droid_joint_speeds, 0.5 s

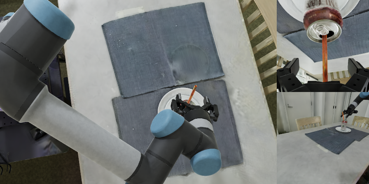R joints -223 -54 75 -84 -52 56, 648 -209 182, 16 69 -71, -96 29 7, 80. Camera 439 -363 1132, 4 21 -98, 98 -18 0

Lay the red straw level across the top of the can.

[0.00, -0.02, 0.03, -0.02, 0.01, -0.03, 0.67]
